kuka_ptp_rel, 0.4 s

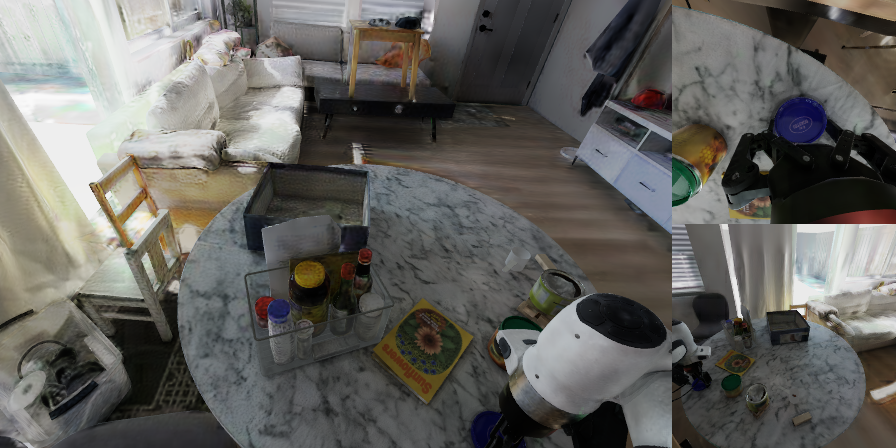R joints -8 13 9 -164 -30 176 21, 330 54 -1, -1 0 -100, -17 99 0, 89. Camera 361 420 600, 59 -51 -63, -61 -79 7

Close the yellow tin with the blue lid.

PTP_REL {A1 -0.20, A2 -0.26, A3 0.24, A4 -0.21, A5 0.31, A6 -0.06, A7 -0.28}
